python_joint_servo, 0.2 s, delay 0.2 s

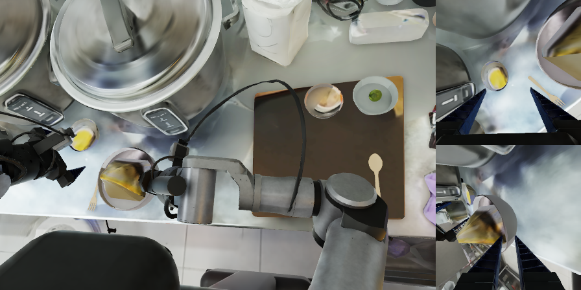R joints -56 -25 63 -113 -45 60 14, 265 170 65, 17 65 -74, -19 -72 -67, 29. L joints 15 82 13 -120 72 60 122, 350 411 97, 42 -8 -90, -78 -55 -31, 102. Camera 158 -197 851, 26 24 -93, 6 -97 -23
right.servo_j([-0.973, -0.436, 1.101, -1.975, -0.786, 1.044, 0.238])
right.gripper.move(0.029)
left.servo_j([0.257, 1.432, 0.224, -2.090, 1.254, 1.050, 2.122])
left.gripper.move(0.102)

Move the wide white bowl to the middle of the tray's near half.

right.servo_j([-0.960, -0.414, 1.122, -1.922, -0.770, 1.009, 0.217])
right.gripper.move(0.000)
left.gripper.move(0.103)
